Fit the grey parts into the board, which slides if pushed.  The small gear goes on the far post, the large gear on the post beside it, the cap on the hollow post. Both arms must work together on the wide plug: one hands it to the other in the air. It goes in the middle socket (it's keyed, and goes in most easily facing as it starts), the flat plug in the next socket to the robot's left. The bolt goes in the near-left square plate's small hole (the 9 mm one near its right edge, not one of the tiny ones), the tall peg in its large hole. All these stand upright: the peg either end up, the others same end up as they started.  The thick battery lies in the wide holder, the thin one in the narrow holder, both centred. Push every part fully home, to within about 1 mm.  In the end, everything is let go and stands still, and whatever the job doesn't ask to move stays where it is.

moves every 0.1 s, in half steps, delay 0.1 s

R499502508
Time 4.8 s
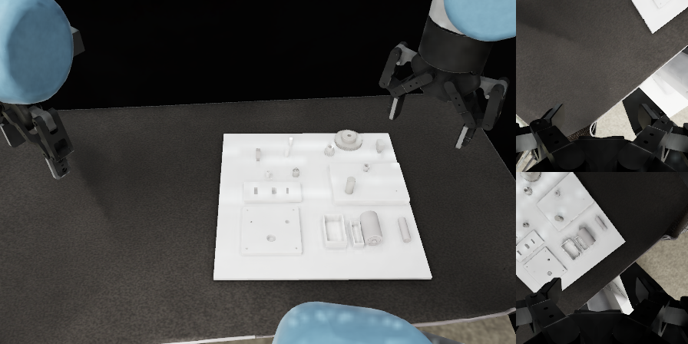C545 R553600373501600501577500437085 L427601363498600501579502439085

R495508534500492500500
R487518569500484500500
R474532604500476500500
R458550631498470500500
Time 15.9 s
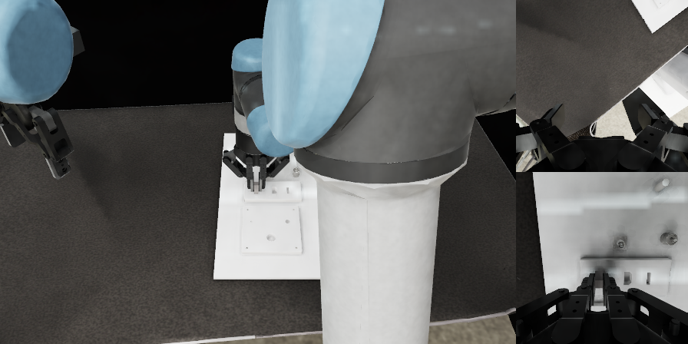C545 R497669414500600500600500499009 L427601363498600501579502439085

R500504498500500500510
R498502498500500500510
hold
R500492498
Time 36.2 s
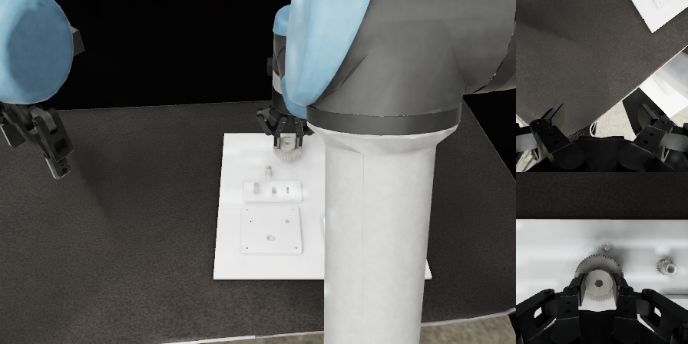C545 R514665440500600510600500499031 L427601363498600501579502439085

R500506504
R502506502
R502506502
R500508500
R500508500
R500506500
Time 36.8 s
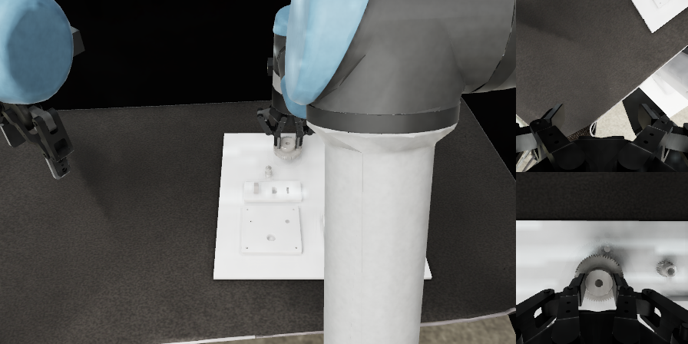C545 R514665441500600509600500499031 L427601363498600501579502439085

hold
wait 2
R500502500494500500490
R500502498490500499490
R500502500488500501490
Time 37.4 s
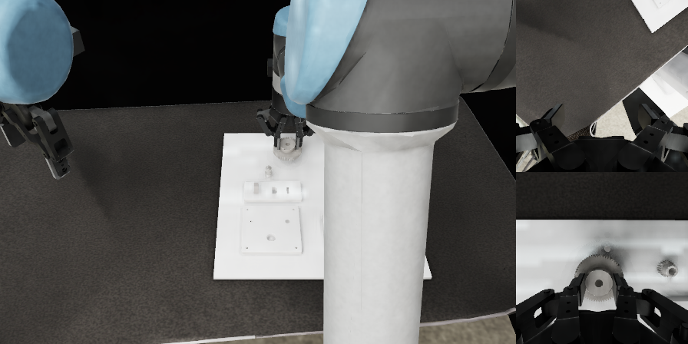C545 R514665441500600507600500499031 L427601363498600501579502439085

R498504498490500501490
R498506500492500501490
R498510500494500500490
R500512500
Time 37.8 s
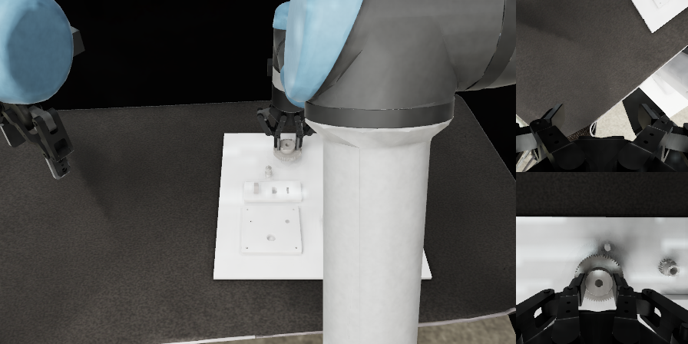C545 R514666440500600501600500499031 L427601363498600501579502439085

R500512500
R498512500
R498512498
R498510498
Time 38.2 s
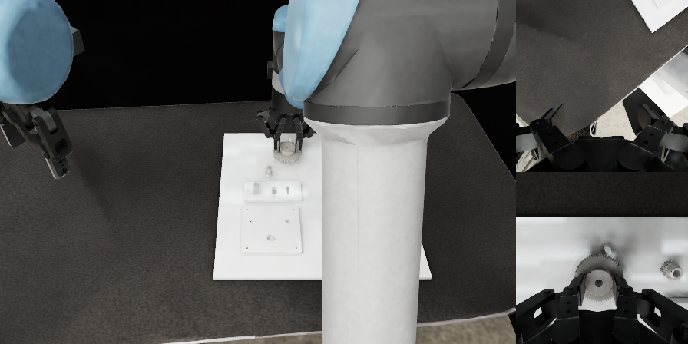C545 R514668441500600500600500499031 L427601363498600501579502439085

R500506498
R498506498
R498504498500500500514
R498502498500500500509
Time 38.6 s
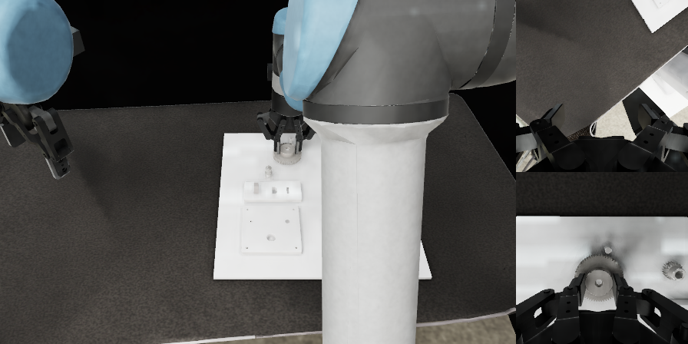C545 R514669441500600500600500499031 L427601363498600501579502439085

R500502498500500500509
R500500498
R500492498
R500484500
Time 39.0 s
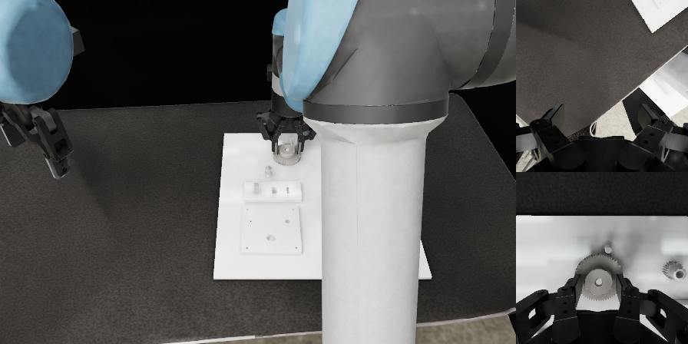C545 R514669440500600500600500499040 L427601363498600501579502439085

R500480500
R500478502
R500482502
R500486504
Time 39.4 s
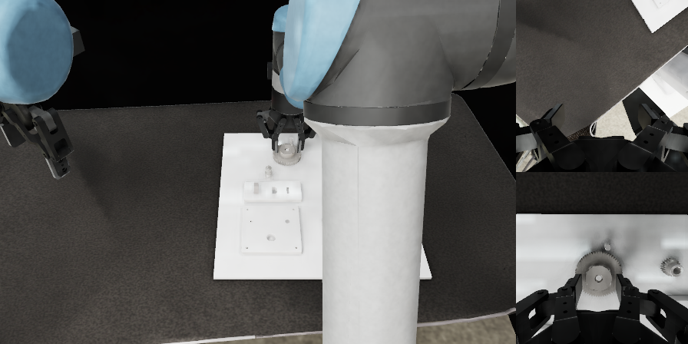C545 R514668440500600500600500499040 L427601363498600501579502439085

R500490504
R500490504
R500492504
R500492502
R500494502
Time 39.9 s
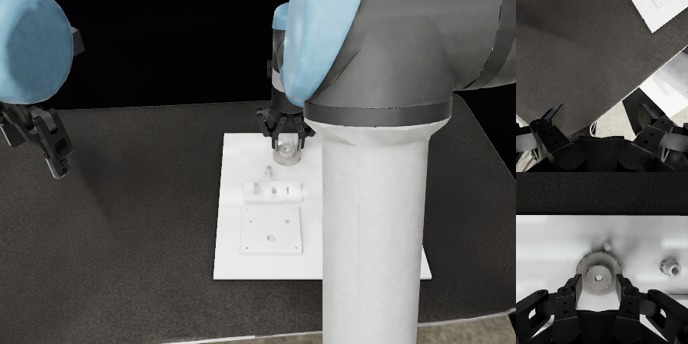C545 R514667440500600500600500499040 L427601363498600501579502439085

R500494502
hold
hold
hold
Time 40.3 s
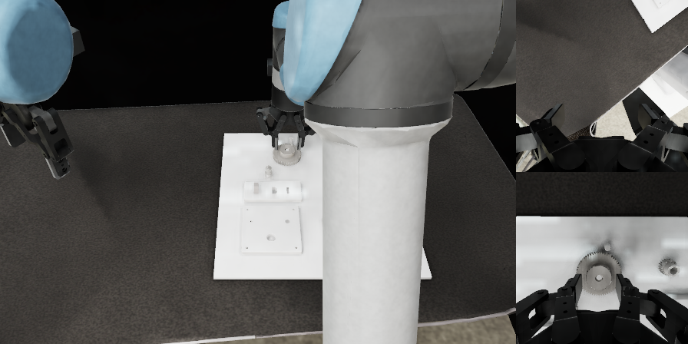C545 R514666440500600500600500499040 L427601363498600501579502439085

hold
R550498508
R641496517
R677494517
R616496507
R534500501
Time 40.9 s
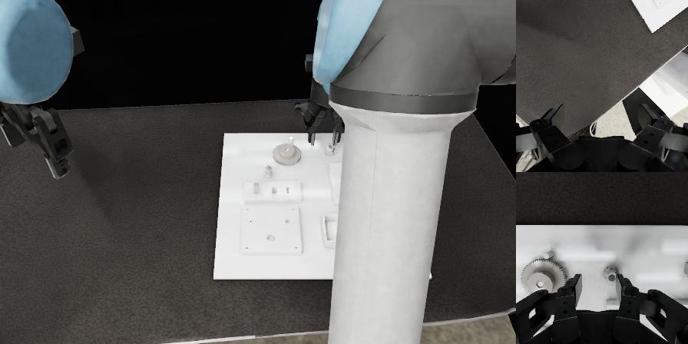C545 R536665443500600501600500499040 L427601363498600501579502439085

hold
hold
hold
R500510498500500500488
R500518498500500500488
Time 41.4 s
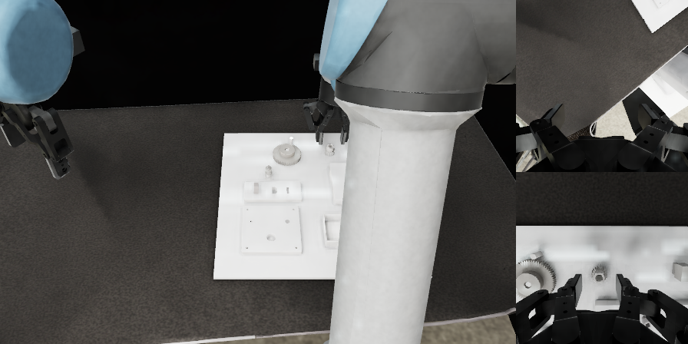C545 R538665443500600501600500499039 L427601363498600501579502439085

R500524498500500500489
R500522498
R500520498
R500518498
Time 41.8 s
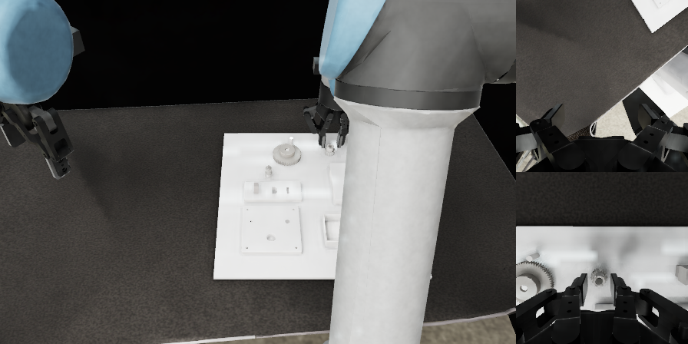C545 R538667443500600501600500499028 L427601363498600501579502439085

R500514498
R500510496
R500508496
R500506496
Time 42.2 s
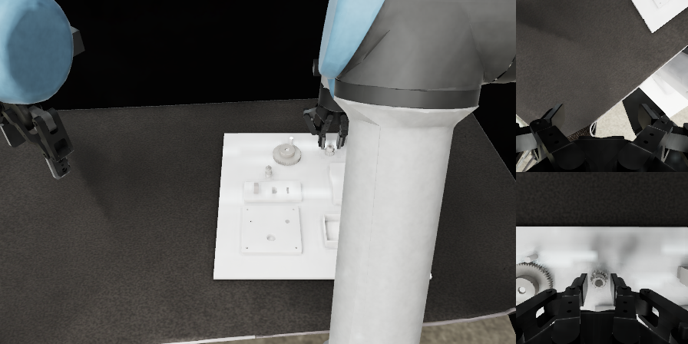C545 R538668443500600501600500499028 L427601363498600501579502439085

R500506498498500500472
R500504498498500500472
R500504500498500500475
R500500498500500500486
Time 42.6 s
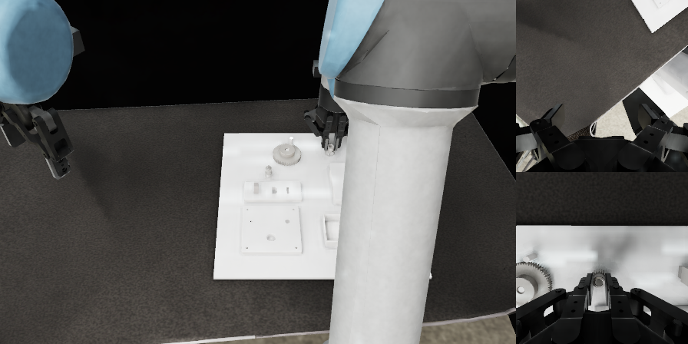C545 R538669443500600501600500499014 L427601363498600501579502439085

R500500500500500500486
R500500498500500500486
hold
hold
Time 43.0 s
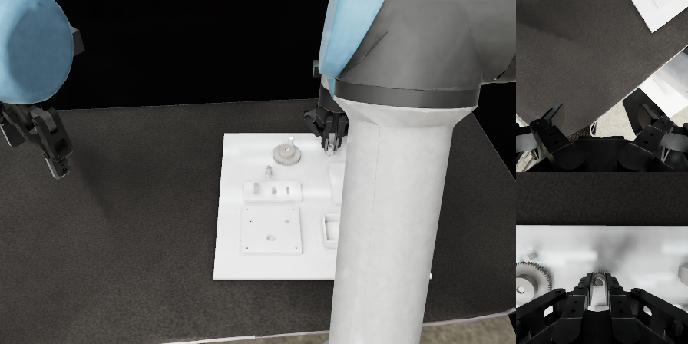C545 R538669443500600501600500499014 L427601363498600501579502439085

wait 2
R500488498
R500476498
R500466500
R500464502
R500472504
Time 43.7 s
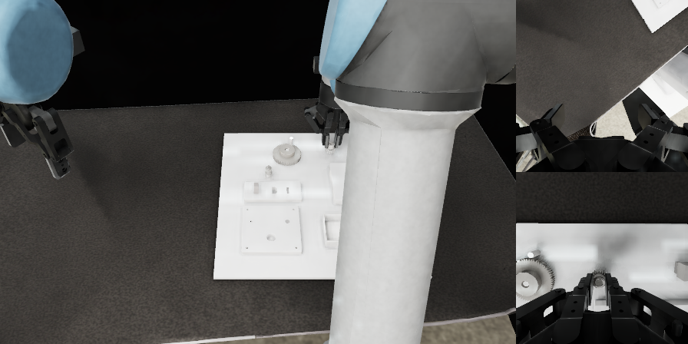C545 R538666442500600500600500499014 L427601363498600501579502439085

R500484504
R500492504
R500492504
R500492502
R500492502
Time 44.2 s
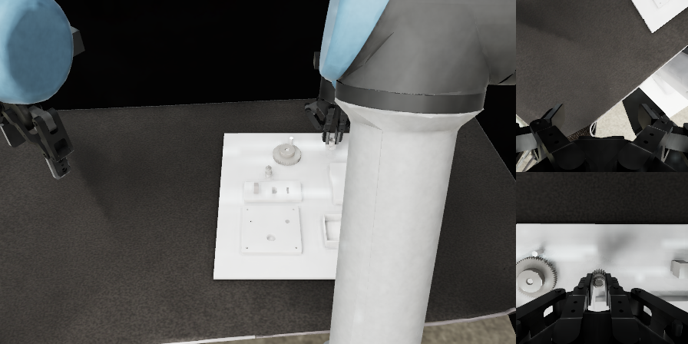C545 R538664442500600500600500499014 L427601363498600501579502439085

R500496502
hold
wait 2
R459498515506502500490
R377498539518506499490
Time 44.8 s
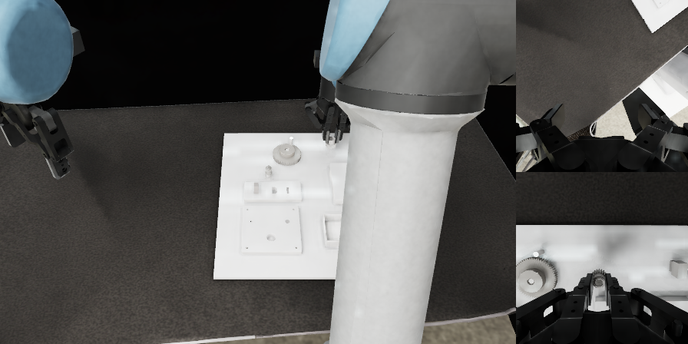C545 R537663443500600501600500498014 L427601363498600501579502439085

R342498544522506502490
R394502524514504501490
R467504506
R500508498
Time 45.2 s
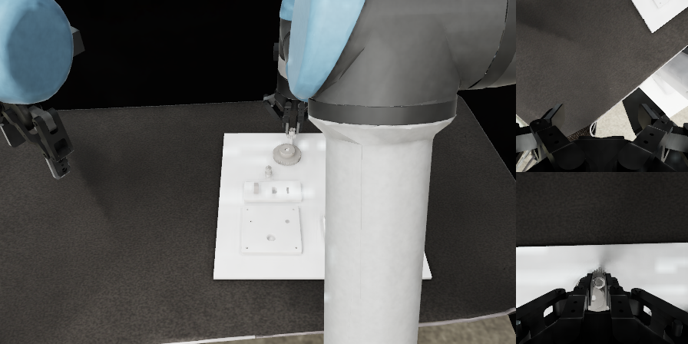C545 R517662449500599512600501496014 L427601363498600501579502439085

R500508498
R500508498
R500508498
R500506498
hold
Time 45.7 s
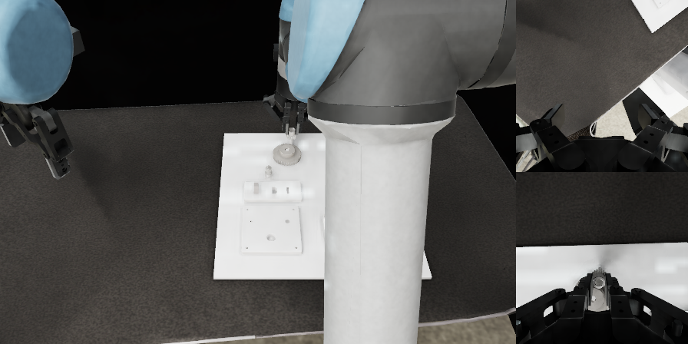C545 R517662449500599511600500495014 L427601363498600501579502439085

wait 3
R500504500
R500506500
R500506500
R500504500
R500504502
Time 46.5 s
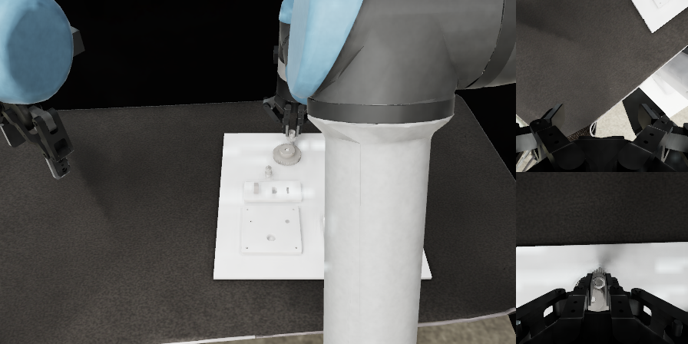C545 R517663449500599511600500495014 L427601363498600501579502439085

R500506502
R500506502
hold
R500502502
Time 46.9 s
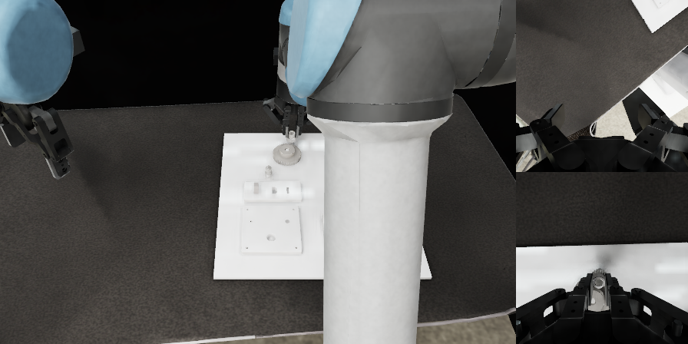C545 R517664449500599511600500495014 L427601363498600501579502439085

R500502502
R502504504
R502504502
R500504502
R500502502
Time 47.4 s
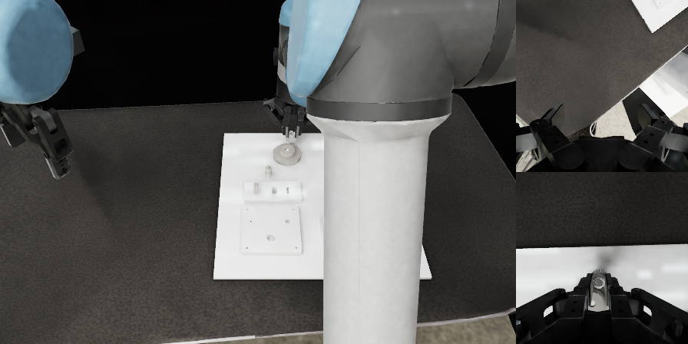C545 R517665449500599511600500495014 L427601363498600501579502439085

R500502504
hold
hold
R500500502
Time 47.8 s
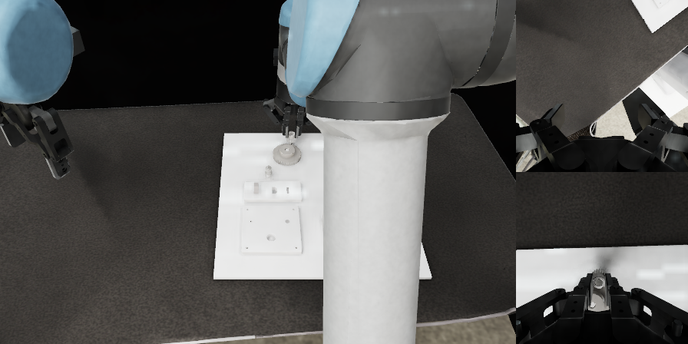C545 R517665450500599511600500495014 L427601363498600501579502439085

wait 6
R500500500494500500490
R500502502490500499490
R500502502486500501490
R500504502486500501490
R502504500490500501490
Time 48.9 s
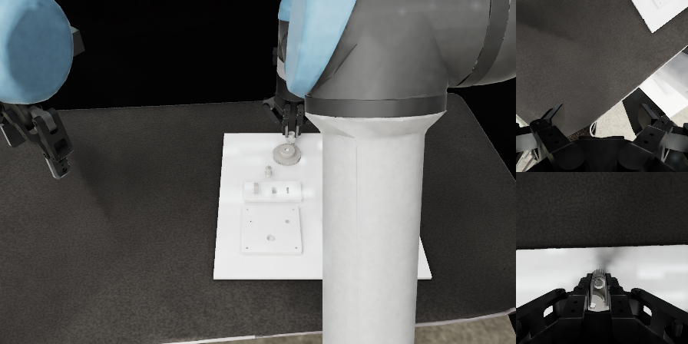C545 R517665450500600505600500495014 L427601363498600501579502439085

R502506500494500500490
R502504500
R500504500
hold
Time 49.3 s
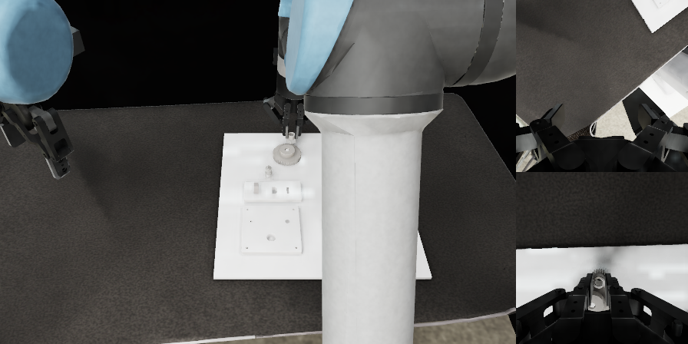C545 R517666450500600501600500495014 L427601363498600501579502439085

R500504500
R500506500
R500506500
R500504500
R500504500
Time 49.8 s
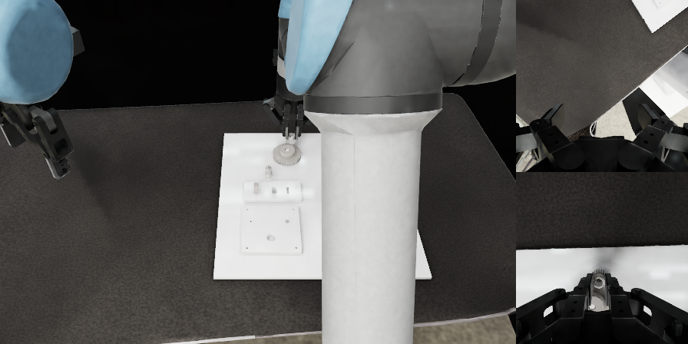C545 R517667450500600501600500495014 L427601363498600501579502439085

R500504500
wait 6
R500502498
R500504498
R500506500
R500506500
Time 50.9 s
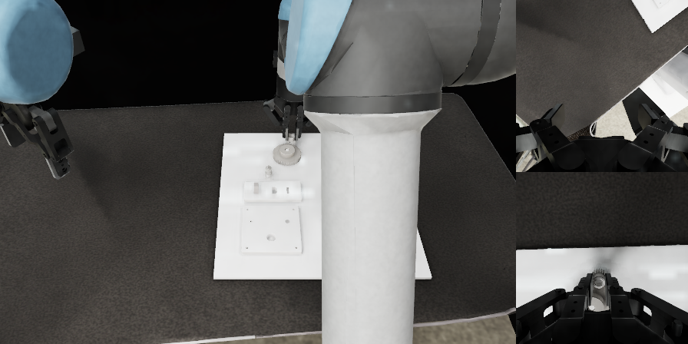C545 R517668450500600501600500495014 L427601363498600501579502439085

R500506500
R500504500
R500504500
R500504500
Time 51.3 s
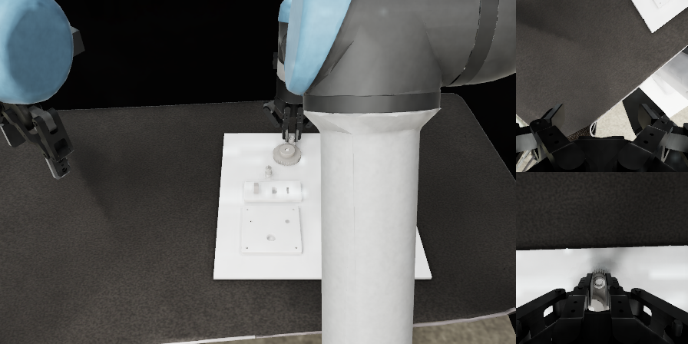C545 R517669450500600501600500495014 L427601363498600501579502439085

R500504500500500500514
R500502500498500500509
R500502498498500500509
hold
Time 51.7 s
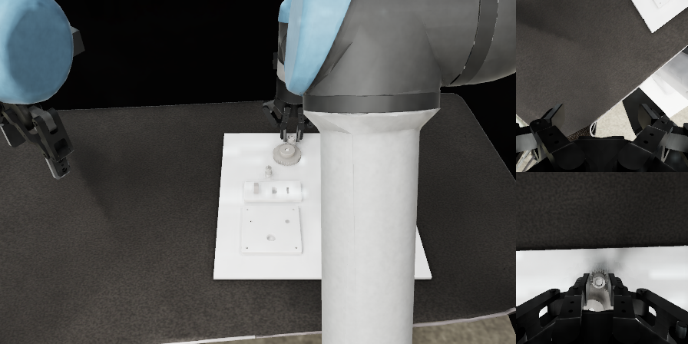C545 R517669450500600501600500495023 L427601363498600501579502439085

R500494500
R500484502
R500478502500500500514
R500476502502500500514
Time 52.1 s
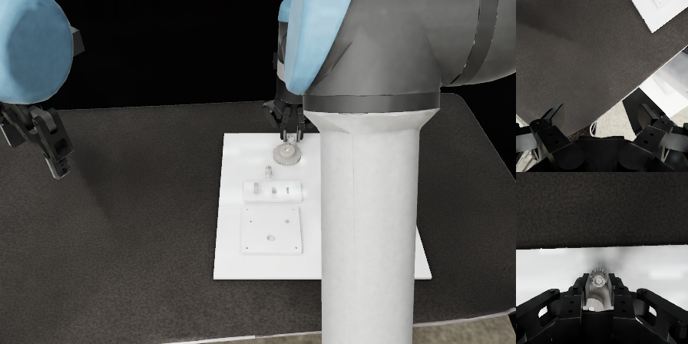C545 R517668450500600500600500495024 L427601363498600501579502439085

R500480502502500500512
R500484502
R500488502
R500488504
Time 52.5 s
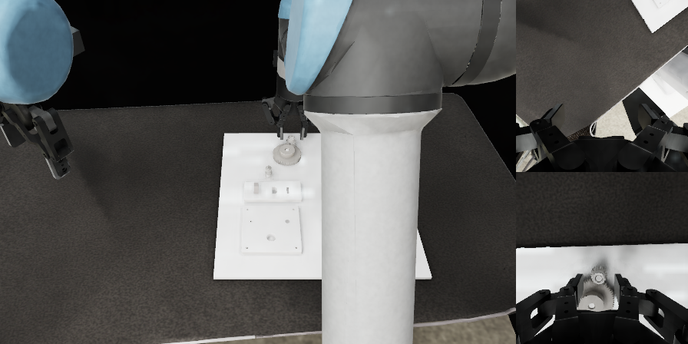C545 R517667450500600500600500495037 L427601363498600501579502439085

R500488504
R500492502
R500494502
hold
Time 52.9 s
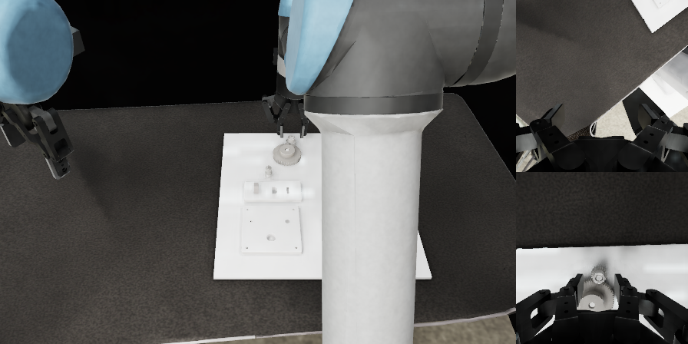C545 R517666450500600500600500495037 L427601363498600501579502439085

hold
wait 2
R515494485
R554480446
R598466393500498500500
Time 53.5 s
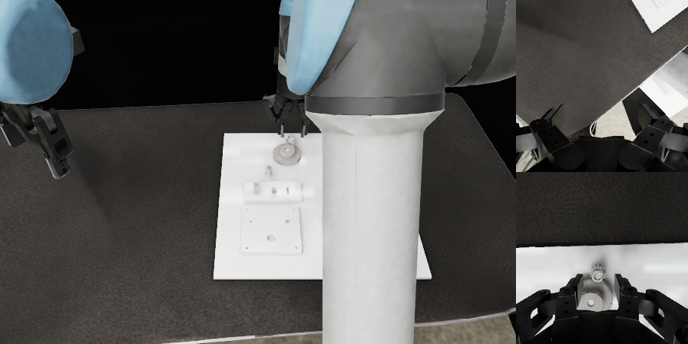C545 R519665448500600500600500495037 L427601363498600501579502439085

R622460349500496500500
R617468330
R592482340500496500500
R558492390
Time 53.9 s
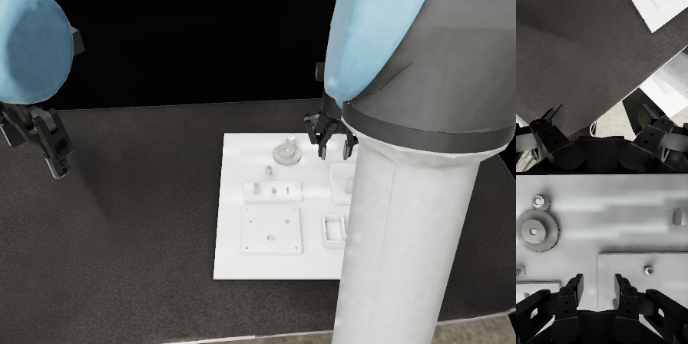C545 R536659425500600500600500497037 L427601363498600501579502439085

R526498448
R507502488
hold
hold
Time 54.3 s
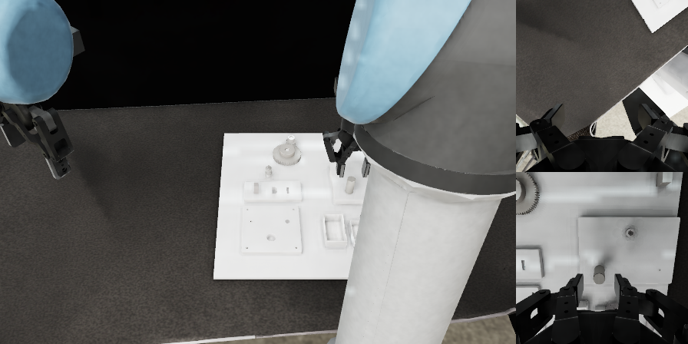C545 R544658412500600500600500498037 L427601363498600501579502439085

R502504498
R502504498
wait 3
R500512498500500500492
R500518498500500500492
R498524498500500500493
R500520498
R500520498
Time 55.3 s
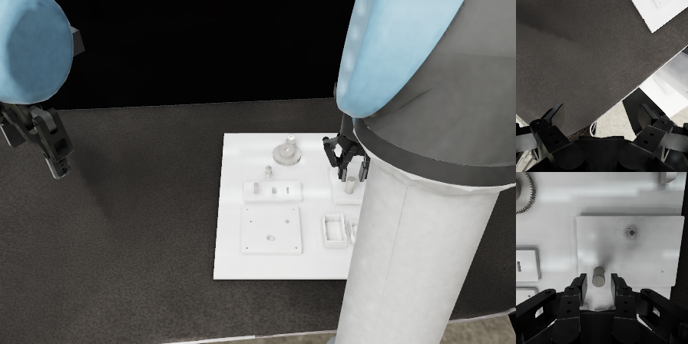C545 R544661411500600501600500498029 L427601363498600501579502439085

R500516498
R498512500
R498510500
R498506500
